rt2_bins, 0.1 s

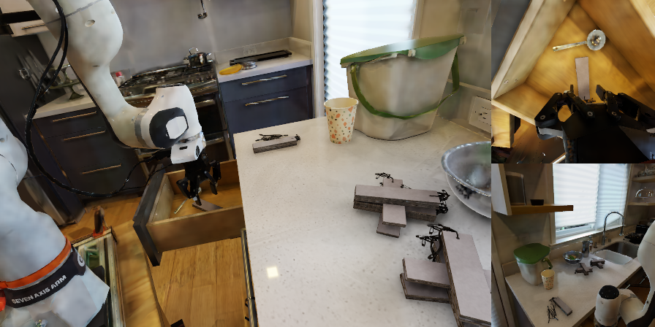R 369 156 -101, 1 -1 -100, 96 29 1, 59. Camera 241 -516 369, 33 80 -49, 87 -46 -17

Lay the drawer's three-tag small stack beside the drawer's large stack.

0 128 128 125 128 128 128 86
